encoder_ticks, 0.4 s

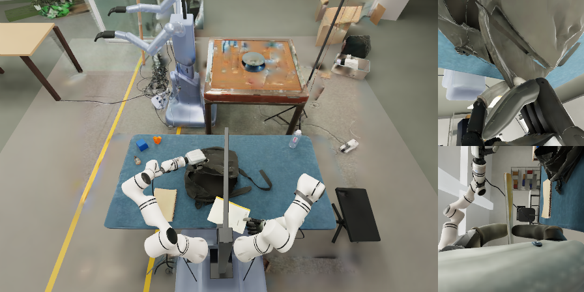R joints 58 -60 -34 -125 -89 37 132, 170 -127 142, 37 92 12, 4 11 -99, 3, tips 7 104 110, -4 115 134, -16 83 83, -30 82 72, -46 85 63. L joints -71 -64 6 -67 110 55 -42, 469 98 220, -32 -47 -82, 59 -78 21, 6, tips 14 95 112, 38 111 138, 36 81 84, 45 81 67, 59 83 57. Camera -191 20 1399, 57 -2 -82, -2 -100 0
2709,1367,1661,624,1039,2466,3546,3,7,104,110,-4,115,134,-16,83,83,-30,82,72,-46,85,63,1244,1321,2115,1283,3302,2668,1573,6,14,95,112,38,111,138,36,81,84,45,81,67,59,83,57

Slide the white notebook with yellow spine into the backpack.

2708,1367,1661,624,1038,2466,3546,0,7,104,110,-4,115,134,-16,83,83,-30,82,72,-46,85,63,1208,1316,2145,1339,3333,2676,1484,0,14,95,113,38,111,138,36,81,84,45,81,67,59,83,57
